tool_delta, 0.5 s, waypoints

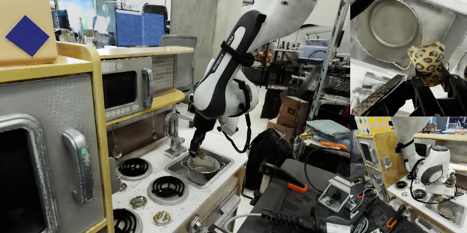R 86 399 690, -16 98 15, -35 9 -93, 25. Camera 482, 2 36 93, 100 -4 0

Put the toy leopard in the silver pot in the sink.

R522439523495514519475
